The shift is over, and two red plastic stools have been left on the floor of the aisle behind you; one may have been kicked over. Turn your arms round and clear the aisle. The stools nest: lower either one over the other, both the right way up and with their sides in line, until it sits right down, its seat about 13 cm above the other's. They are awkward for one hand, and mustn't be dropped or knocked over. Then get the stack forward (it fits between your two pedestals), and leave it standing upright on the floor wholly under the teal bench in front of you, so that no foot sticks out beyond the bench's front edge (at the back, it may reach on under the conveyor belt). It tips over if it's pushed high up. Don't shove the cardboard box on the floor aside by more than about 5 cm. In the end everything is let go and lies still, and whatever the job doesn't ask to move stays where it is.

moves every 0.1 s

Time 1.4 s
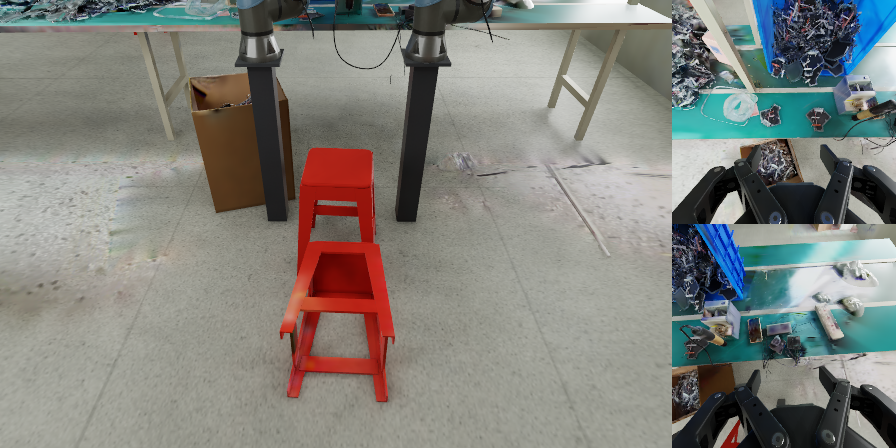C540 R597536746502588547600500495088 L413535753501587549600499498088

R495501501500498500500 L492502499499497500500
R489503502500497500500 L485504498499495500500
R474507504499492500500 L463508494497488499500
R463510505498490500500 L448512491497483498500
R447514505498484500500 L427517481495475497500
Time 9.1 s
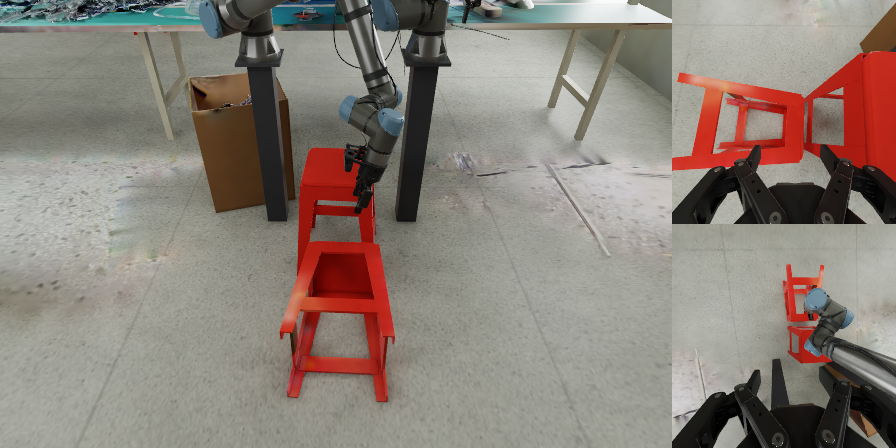C540 R570586564490599496401491507088 L510715525468595500501501600087

L520577522495507503500
L509566517497505502500
L504556513497503501500
L499536507
L498525505
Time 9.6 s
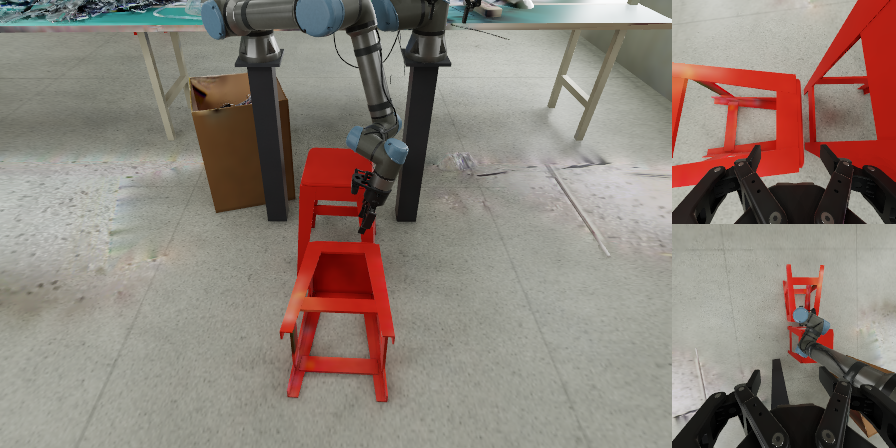C540 R570586564490599496401491507088 L514741532466594497507506600087

L498510502
L498505501
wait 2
L497504500
L494507500
L488516500
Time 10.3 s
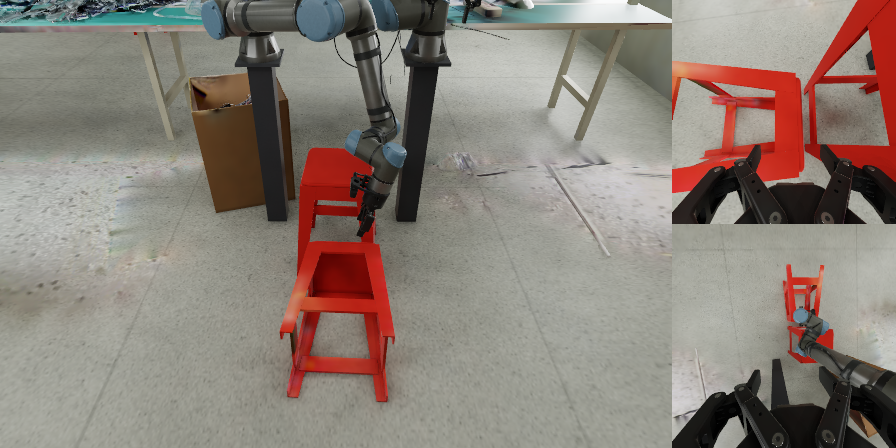C540 R570586564490599496401491507088 L512744532466594497507506600087

L483522500
L479528500
L479528500
L480529500
L480529500
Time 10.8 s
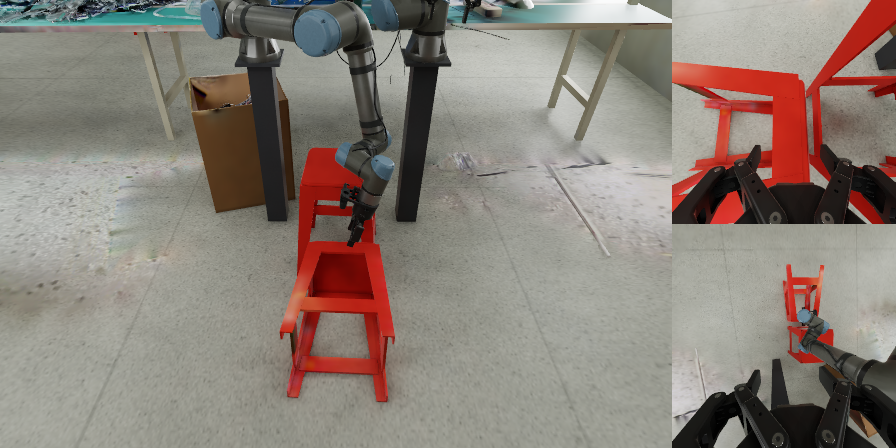C540 R570586564490599496401491507088 L504756532466594497507506600087

L482530500
L484531500
L487529500
L489525499
L493517499
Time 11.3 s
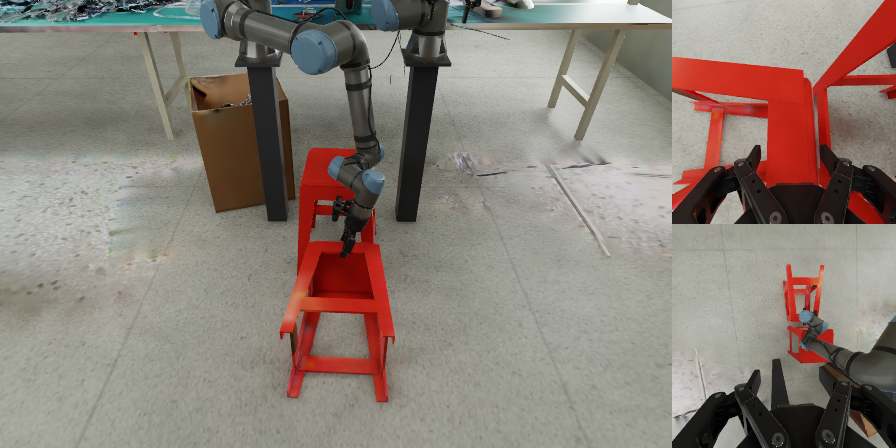C540 R570586564490599496401491507088 L498768532466594497507506600087

L495512499
L497505500
L498502500
hold
hold
hold
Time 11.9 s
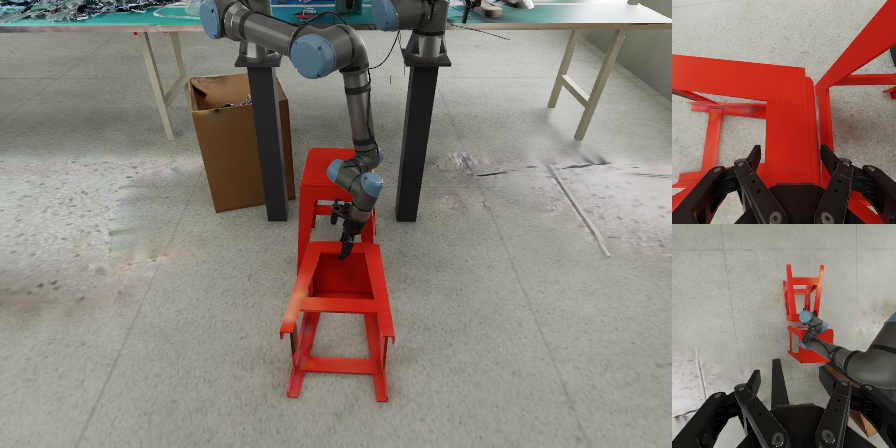C540 R570586564490599496401491507088 L497770532466594497507506600087

L500500500500500500460
L500500500500500500460
L500500500500500500460
L500500499500500500460
L500500499500500500460
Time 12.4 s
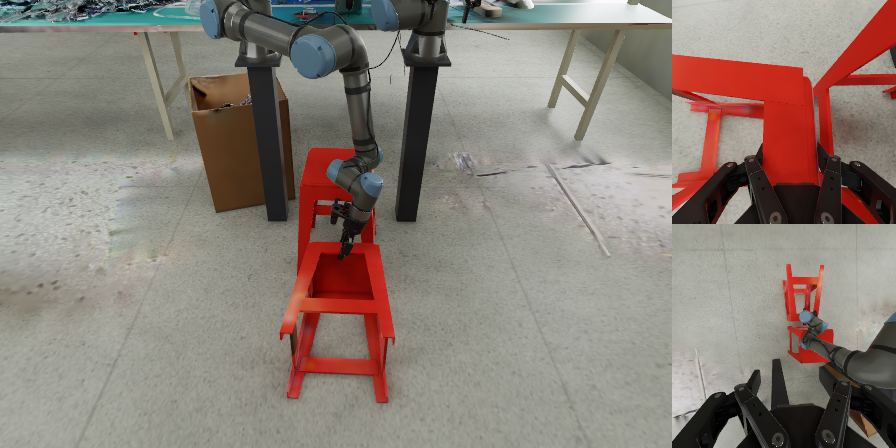C540 R570586564490599496401491507088 L497770532466594497507506600071

L500500499500500500460
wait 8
L499494500501500500490
L498488499502500500490
L490473496504502500490
L484462492504504500490
L465456489503511499490
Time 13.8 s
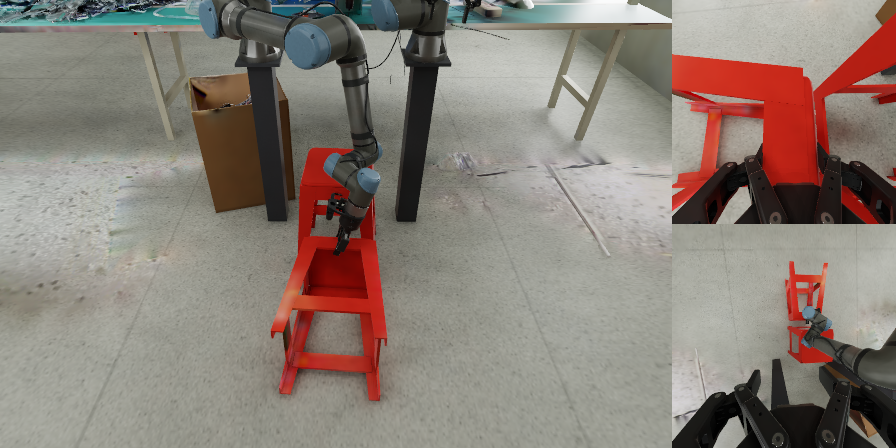C540 R570586564490599496401491507088 L492761530465594502510502599071

L452457487502516499490
L440459487503522499490
L439460489504523499490
L440458492506524497490
L441456494507525496490
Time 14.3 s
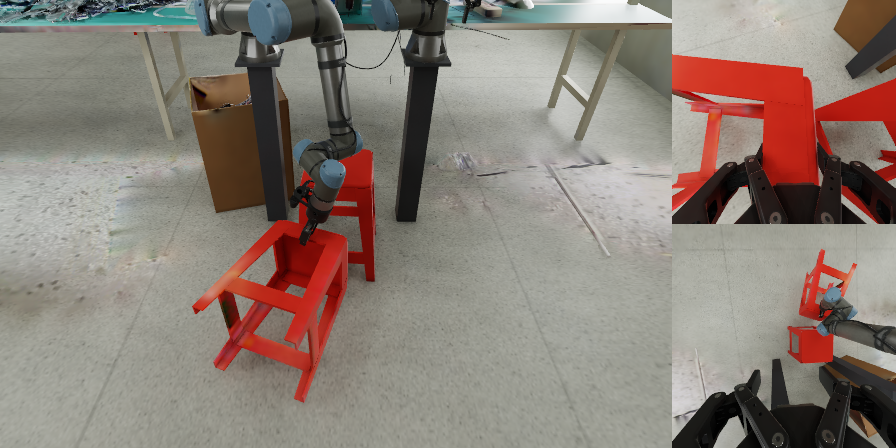C540 R570586564490599496401491507088 L466743525471594519542495590071

L444451495509525494490
L446449496510525493490
L449446497511524491490
L450446498511524489490
L449446499511524486490
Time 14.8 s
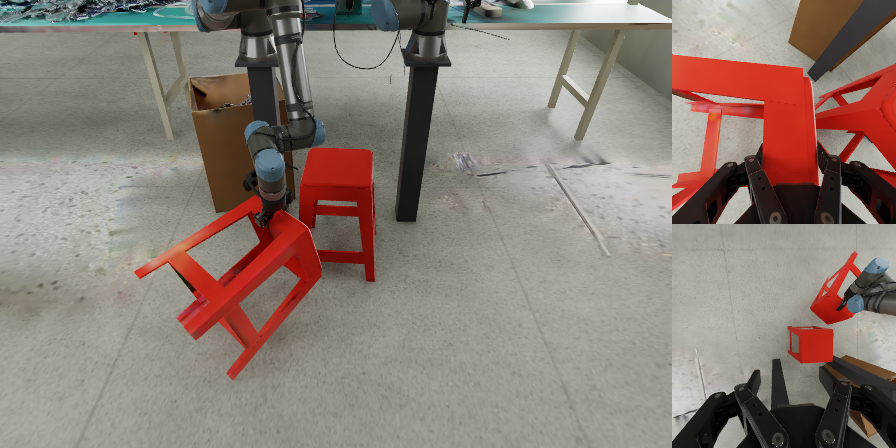C540 R570586564490599496401491507088 L442720523495591542571474565071

L448447500511524484490
L447450503511523481490
L446453504511523480490
L444461509510523478490
L443466511509523477490
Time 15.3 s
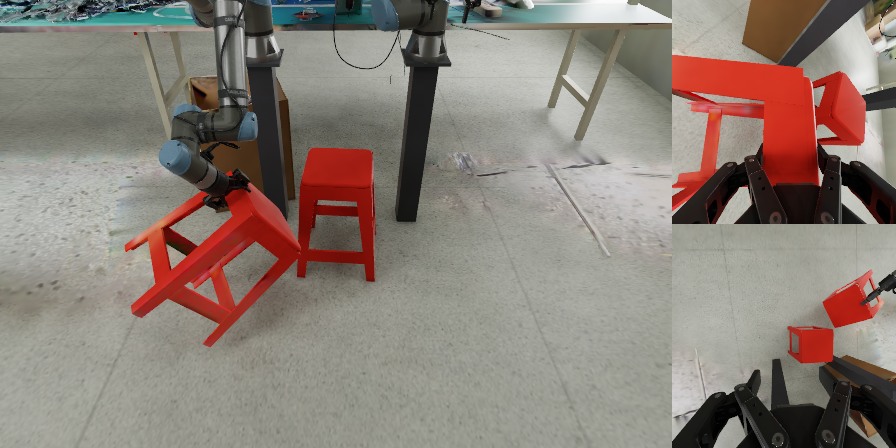C540 R570586564490599496401491507088 L417700525538577552576442530071

L443477517506521475490
L443485521505521475490
L444498529504520474490
L445504532503520474490
L447514538500520473490
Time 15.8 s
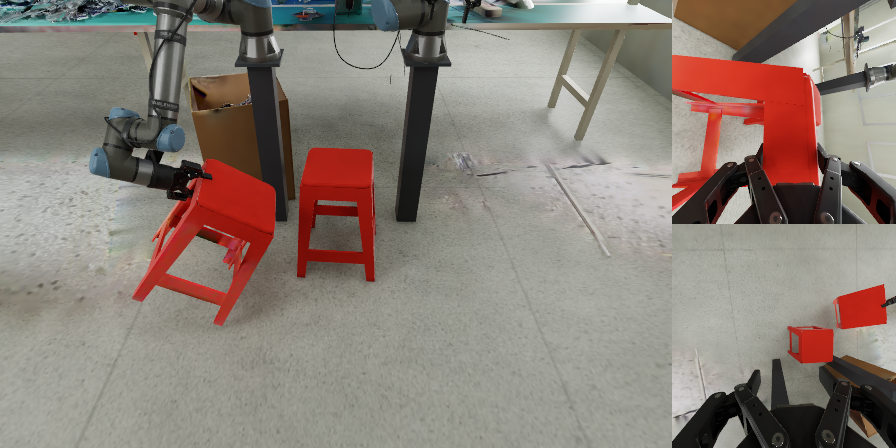C540 R570586564490599496401491507088 L391697535578549538552415503071

L449519541499520473490
L454526547498518474490
L458530548497517475490
L465532550495516477490
L469532549494516478490
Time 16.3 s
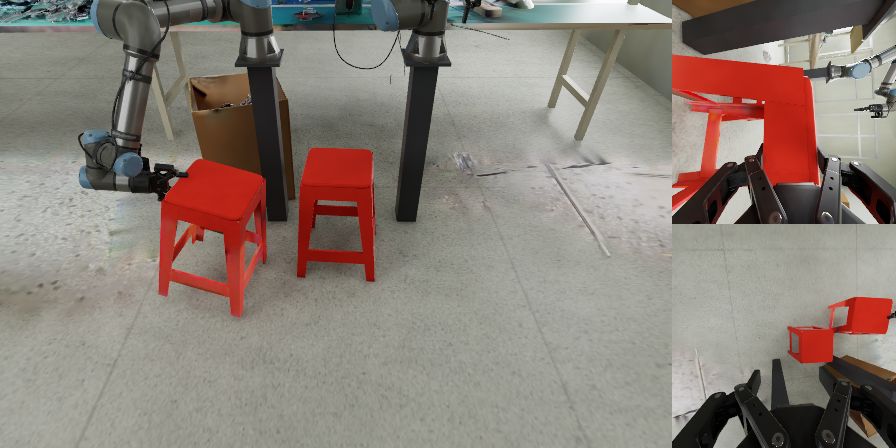C540 R570586564490599496401491507088 L370709556598515512515401497071

L478528542495512482490
L484525534496509485490
L493519518498505492490
L497515509499503496490
L501507501
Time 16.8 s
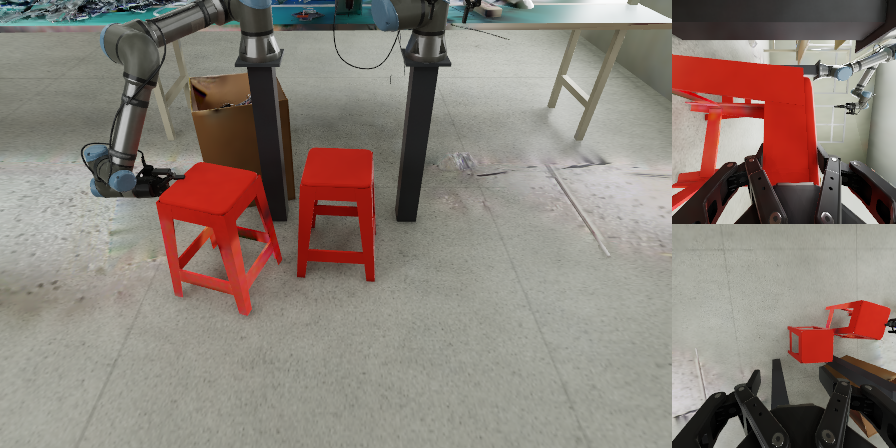C540 R570586564490599496401491507088 L364719567600499501499400501071

L500503500
hold
hold
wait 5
L501501500
L501502500
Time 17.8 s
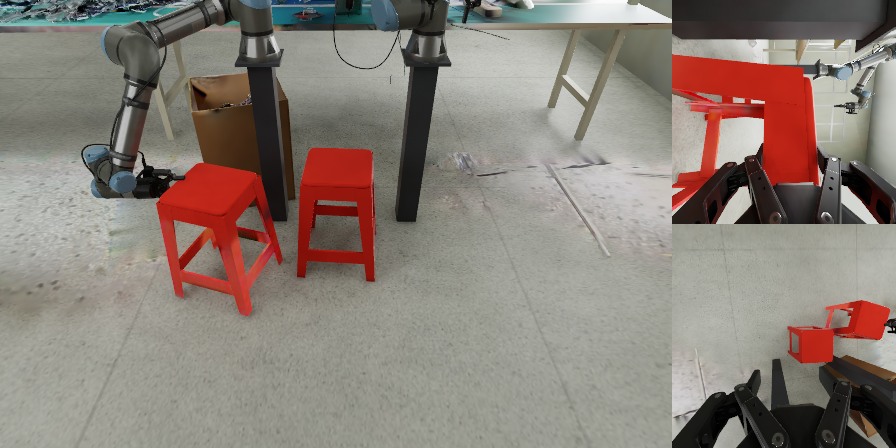C540 R570586564490599496401491507088 L364719567600498501498400501071

L501503500
L500503500
L499503500
L499503500
L500503500
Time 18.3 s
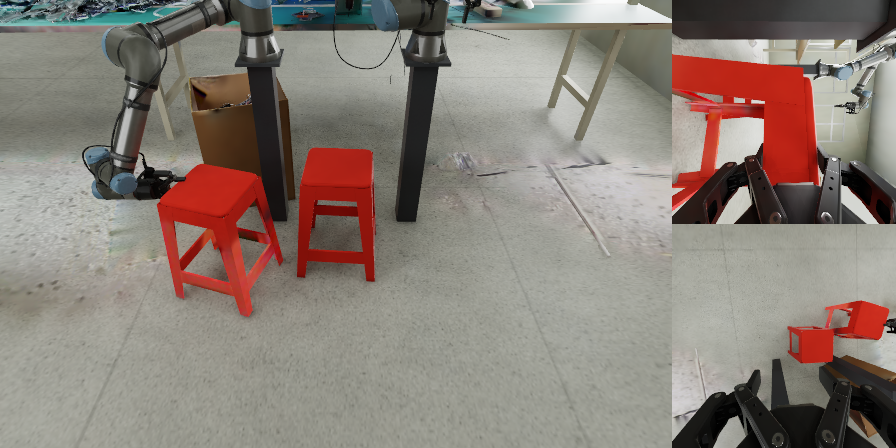C540 R570586564490599496401491507088 L364721567600498501498400501071

L500502500
hold
L499502499
L500502499
L500503499
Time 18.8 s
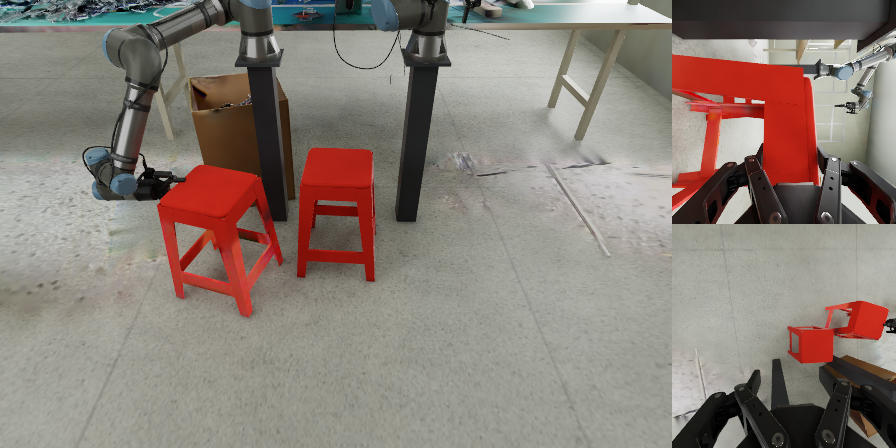C540 R570586564490599496401491507088 L364721567600498501498400501071

L500500500
hold
hold
hold
hold
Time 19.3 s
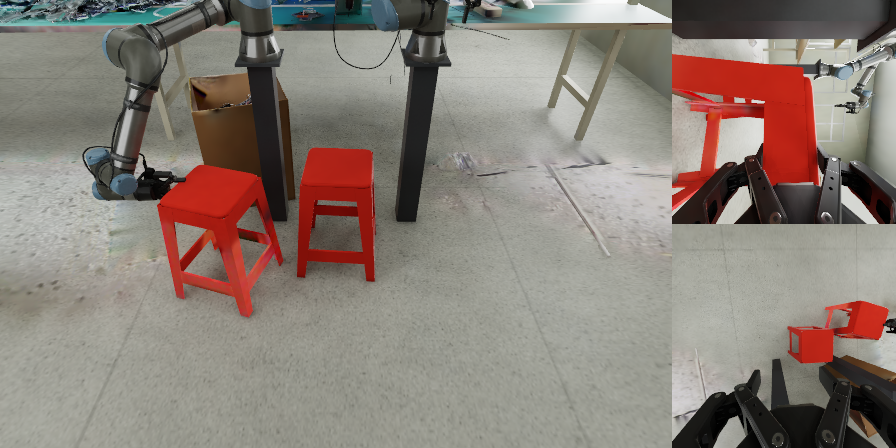C540 R570586564490599496401491507088 L364721567600498501498400501071

L500500500500500500517
L500500500500500500517
L500500500500500500517
L500501500500500500511
hold
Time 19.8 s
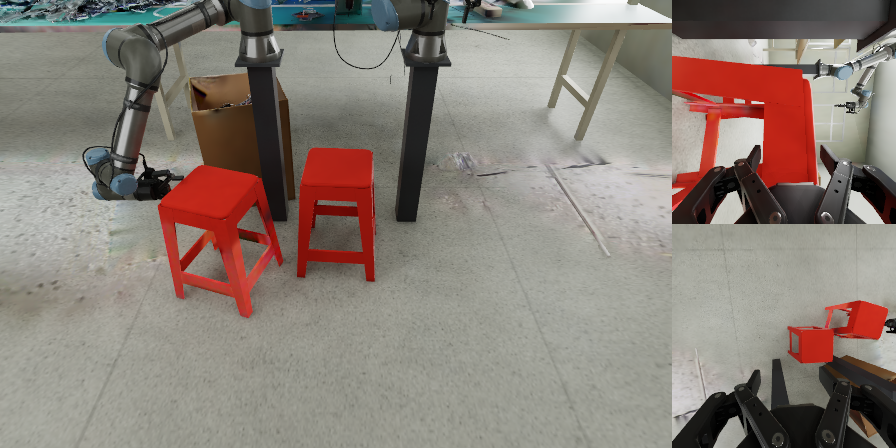C540 R570586564490599496401491507088 L364721567600498501498400501088

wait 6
L496500500
L492500500
L482500500
L475500501
R497500494499502501500 L467500501
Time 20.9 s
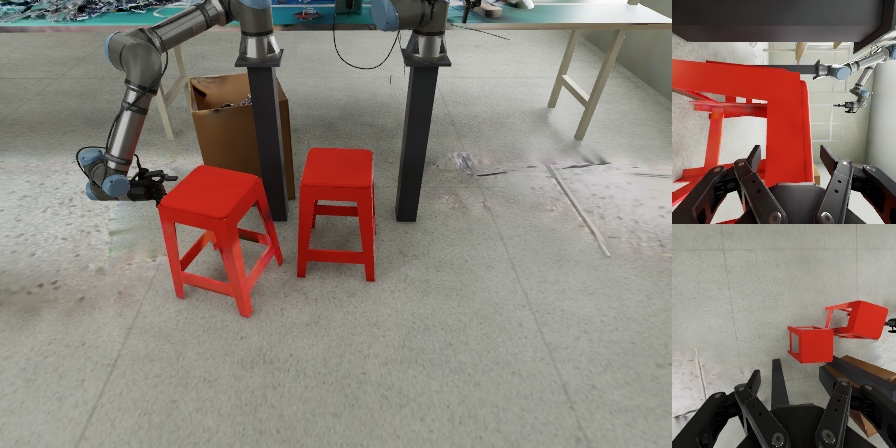C540 R570586564490599496401491507088 L358721566600498501498400501088

R495500488499504501500 L465500502
R482501459497514504500 L474498500
R471503435496522506500 L485496500
R458509420494527508500 L493494499499500501500
R455514423494526507500 L492495499
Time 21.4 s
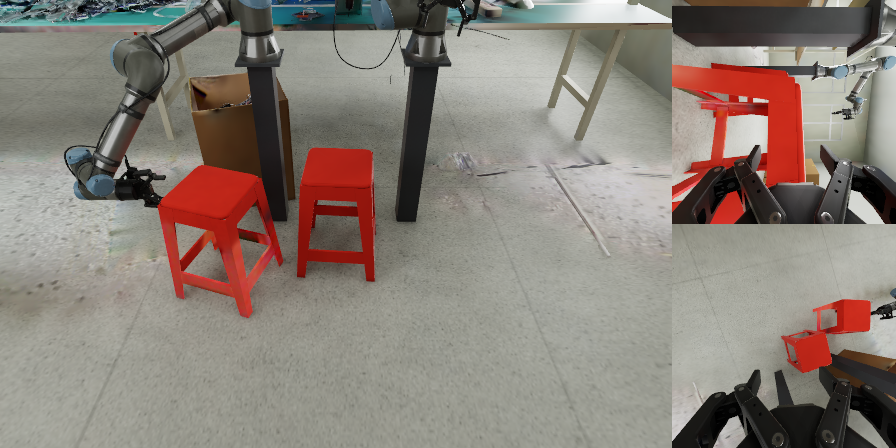C540 R560588540481598494407484534088 L349720566600498501498400501088

R449521429494525507500 L492496499497500502500
R447525431495524506500 L491495498497500502500
R442530438495523507500 L492497499496500502500
R440534441495523506500 L492496498496500503500
R437539449495522507500 L492498498495499503500
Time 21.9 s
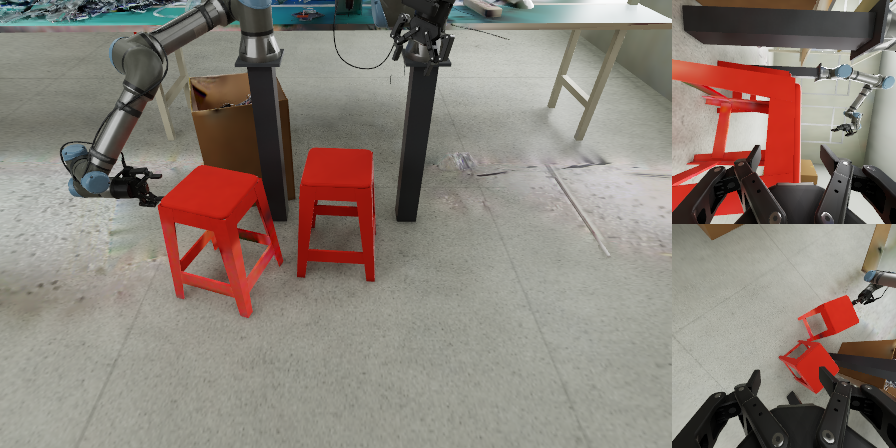C540 R535601510469595494428481567088 L345719566600501501501400506088

R435541452494522506500 L493499498496499503500
R433546459495521507500 L492500497495500504500
R432548463495520506500 L494501498495500504500
R432552471496519506500 L493501497493500505500
R431553475495519506500 L492502496493499505500
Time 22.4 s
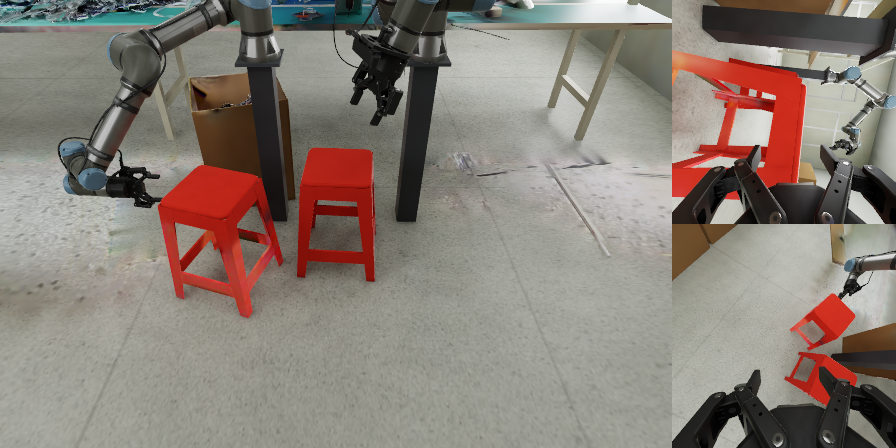C540 R506622492459591498455481587088 L343720565600507501507401515088

R431556483495519507500 L492503495492499505500
R431557487495518507500 L493503495491499505500
R432560494496517506500 L493504494490499506500
R433561497496517506500 L493504495490500507500
R434563504496517506500 L492505494489499508500
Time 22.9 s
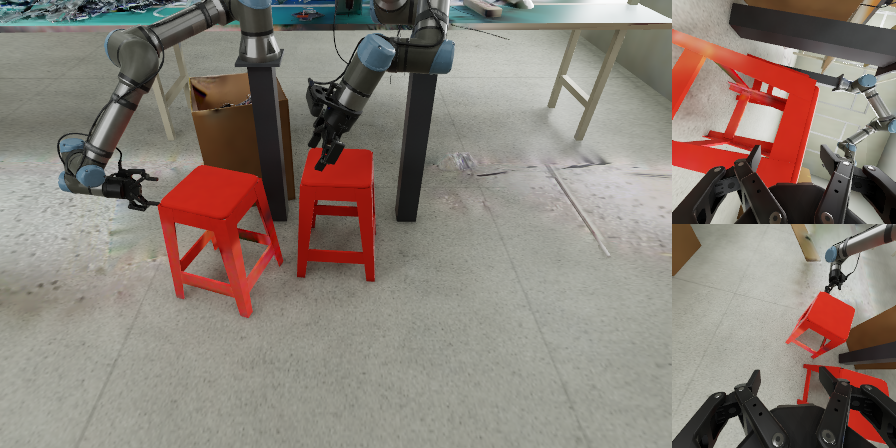C540 R475648487450587504483485597088 L340722563599516500515405529088

R435563507496516506500 L492505493488499508500
R437565513496515506500 L492507492487498509500
R439565517496515506500 L493508491486498510500
R443567523496515506500 L493508490484497511500
R444567526496515506500 L492508489483497512500
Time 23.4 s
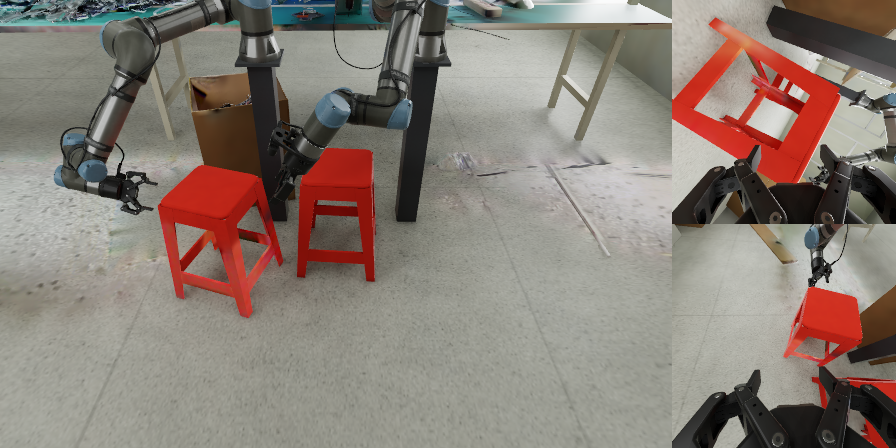C540 R448678493444582511508491599088 L337726559595530498527417549088

R448568530497514506500 L492508487480496513500
R449569533497513506500 L491508485478496515500
R454569537497512505500 L491506482473494518500
R456570539497512505500 L491504480470493521500
R465562535498510504500 L492498479467490524500
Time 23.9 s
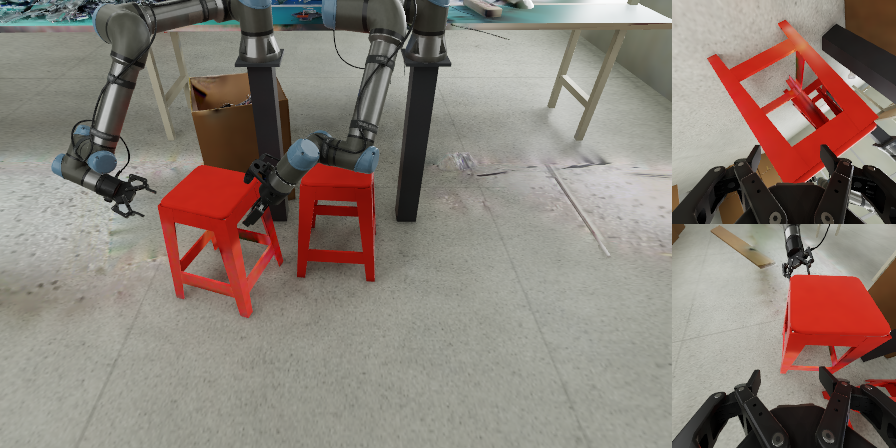C540 R426708508441578519528498596088 L334730553585551490538452579088

R472555530498507504500 L493493478467490524500
R483539521499504502500 L496488482471490521500
R488529515 L498487485476492518500
R494515507 L499489490484494512500
R497511505 L499491493490496508500
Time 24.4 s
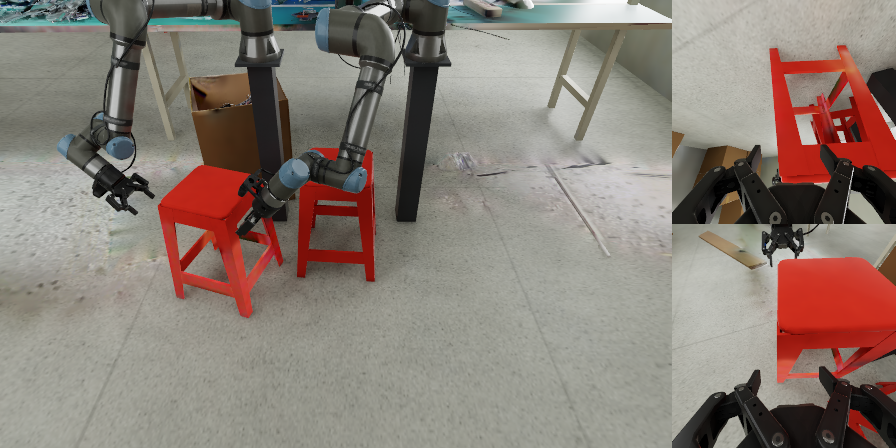C540 R419723515440577521532500595088 L332727546571566476534497594088

R499504502 L499495496496498503500
R499503501 L500497498
L499498498
L500498499
L500498499
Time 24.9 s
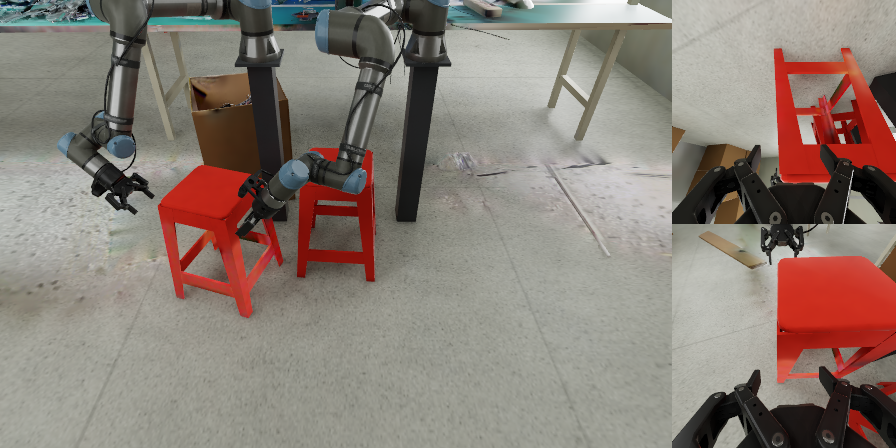C540 R419724515440577521532500595088 L332726546570567476533500594088

L500498499
L499499498
hold
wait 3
R497503501 L504503499
R495507503 L508506498
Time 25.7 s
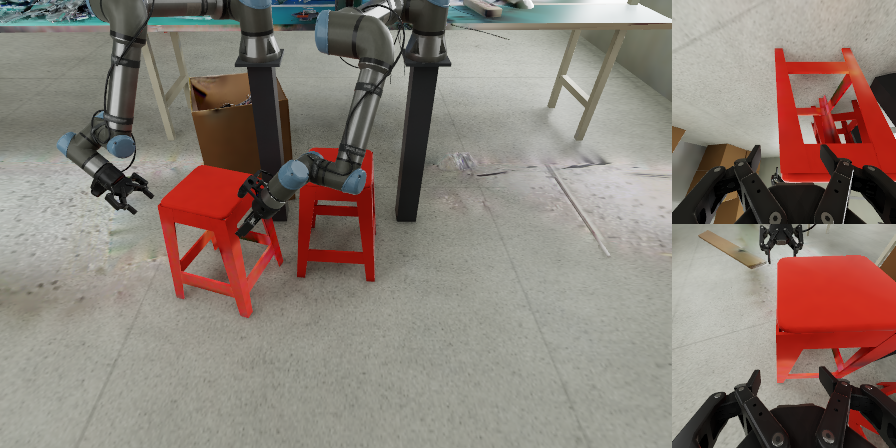C540 R418724515440577521533500595088 L333726545570567476533500594088

R488515506 L517514495500501500500
R483522508 L525521493
R478527509 L530527491
R478528509 L530528490
R480525508 L526525492
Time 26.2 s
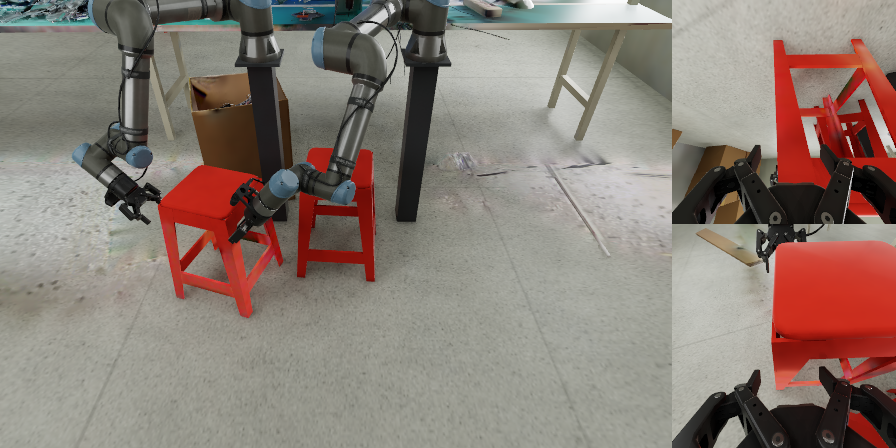C540 R410735519440577521533500595088 L344735541570567475534500594088

R483522507 L523522493
R489515505 L515515496
R493510503 L511512497
R497504501 L504505499
R498502500 L503503500
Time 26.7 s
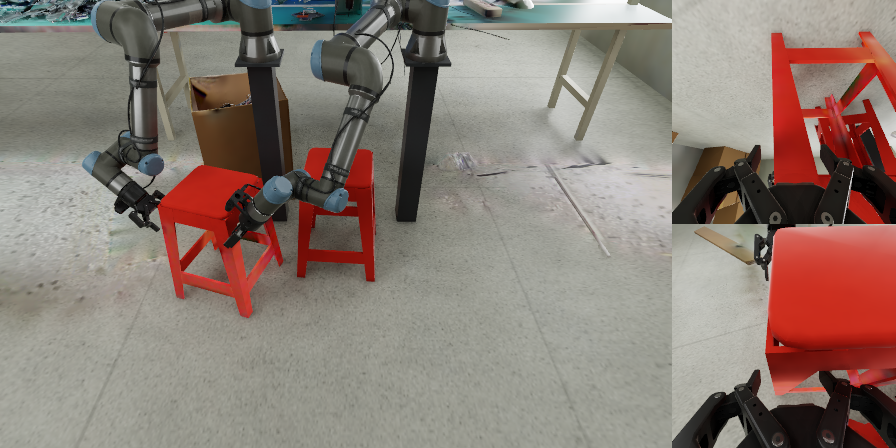C540 R406740520440577521533500595088 L349740540570567475534500594088

L500501500
hold
hold
hold
hold
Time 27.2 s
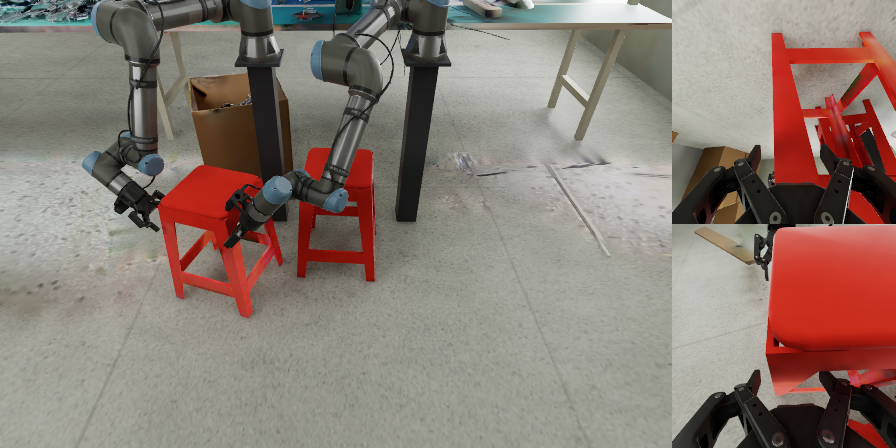C540 R406740520440577521533500595088 L349741540570567475534500594088

R500500500500501500460 L501501501500501500460
R500500500500501500460 L500501500500501500460
R500500500500501500460 L500500500500501500460
R500500500500500500460 L500500500500500500460
R500500500500500500460 L500499502500500500460
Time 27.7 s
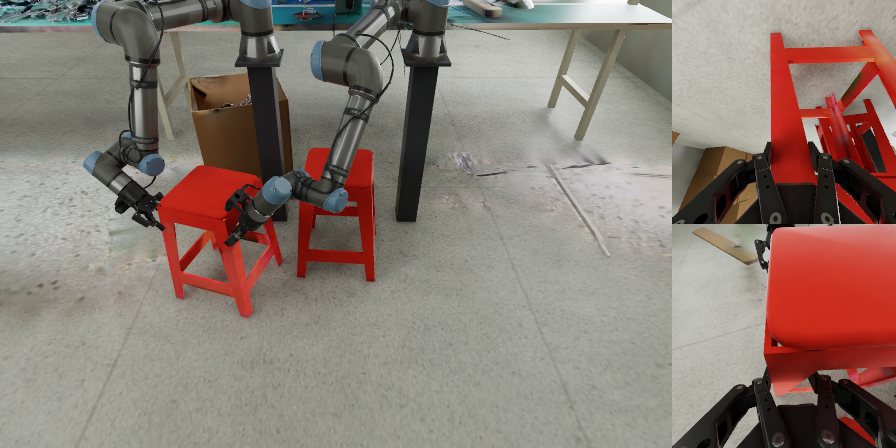C540 R406740520440577522533500594057 L349741540570567474534500594056

R501500500500500500460 L500499501500500500460
R501500500500500500460 L500499501500500500460
hold
hold
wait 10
R500493499 L500492501
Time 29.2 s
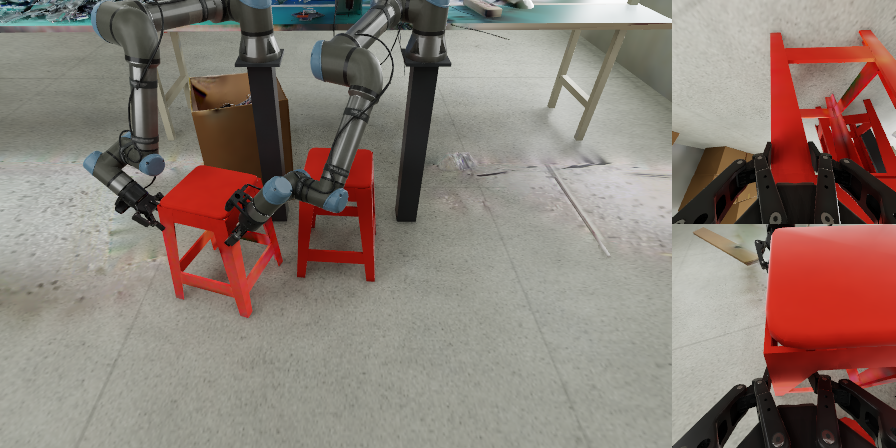C540 R406740521440577521533500594057 L349741540570567475534500594056

R500486499 L500485501
R500466499 L500466500
R499450497 L499452499
R499430497 L499432499
R498420496 L498422498
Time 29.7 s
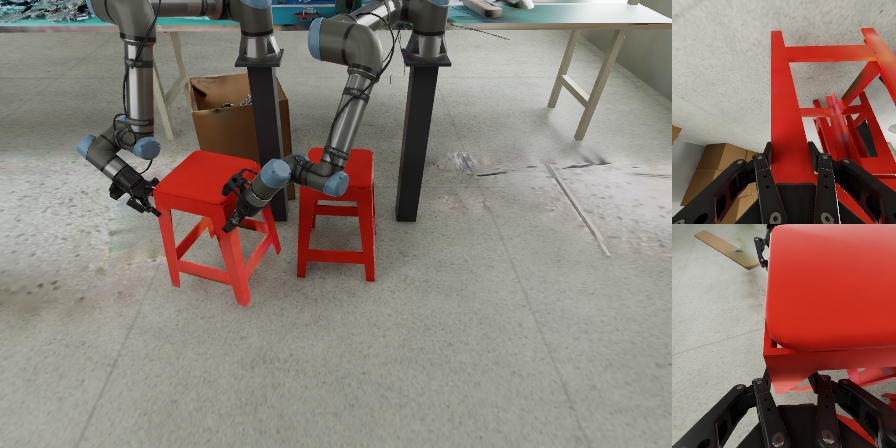C540 R406722521440577522533499594057 L350722540570567475534500594056

R499413497 L499415499
R499413497 L499415499
R499413498 L499415500
R499412498 L499415500
R499413498 L500415500
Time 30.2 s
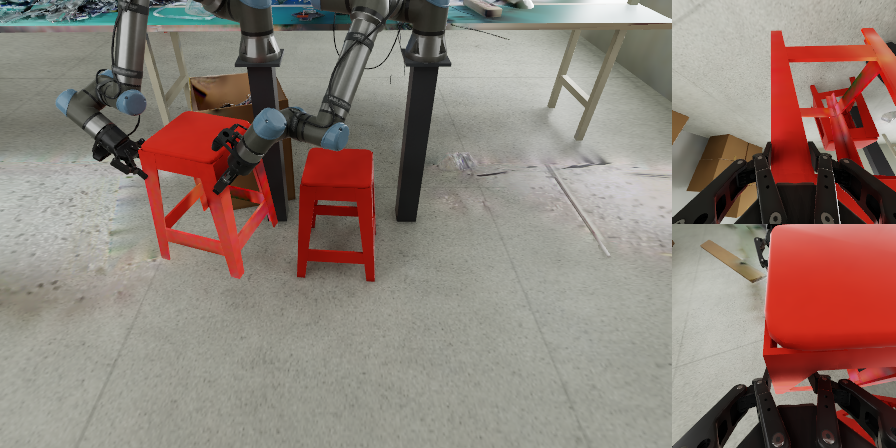C540 R406685521440577522533499594057 L349684540570567475534500594056

R500413498 L500415500
R499412498 L500414500
R500413498 L500415500
R501412498 L502415500
R504413500 L504416501
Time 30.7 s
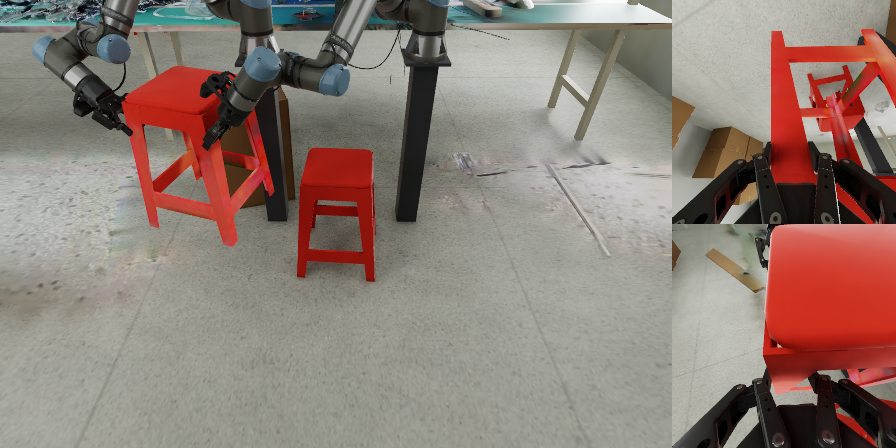C540 R406647521440577522533499594057 L350646540570567475534500594056

R516416503499499501490 L515418503499499500490
R526419507499498501490 L525421505
R545431513500497501490 L544434509500497501490
R556442516500496500490 L555445511500497501490
R570462521500496500490 L568464513500496500490
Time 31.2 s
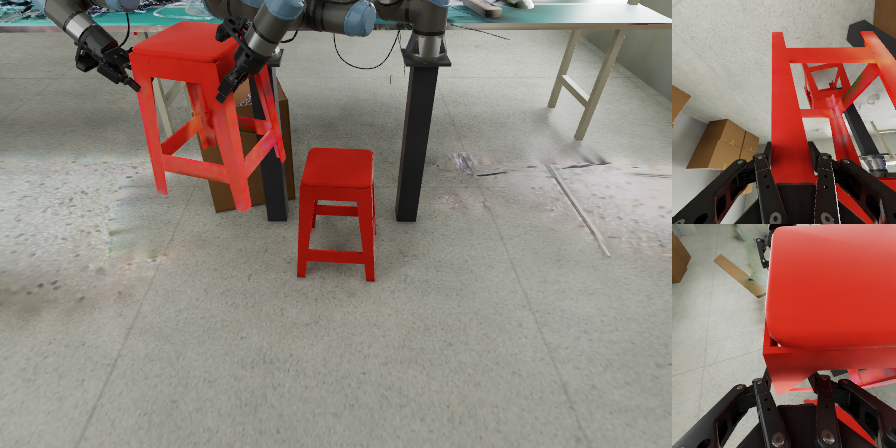C540 R423617527439577520529499596056 L366616544570567477531500595056

R574473523499496500490 L572475514499496500490
R579487525499496500490 L576489516500495500490
R578491525499495501490 L576494516500495500490
R579496525500495501490 L576498516500495500490
R579496524500495501490 L577499516500496500490
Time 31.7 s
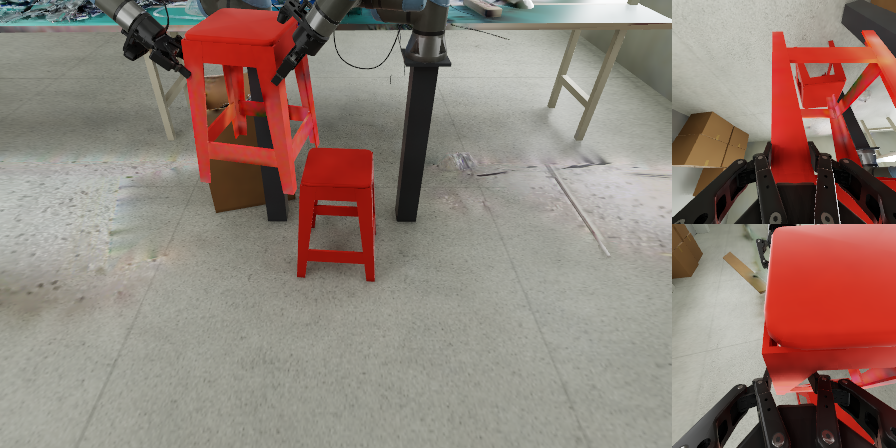C540 R458612539438577515522499597056 L400612552572567483523500597055

R579497525499496500490 L577499516499496500490
R579497525499496500490 L577499516500496500490
R578498526499496500490 L576498516500495500490
R578498526500495500490 L577498516500495500490
R571498524500496500490 L570499515499496500490
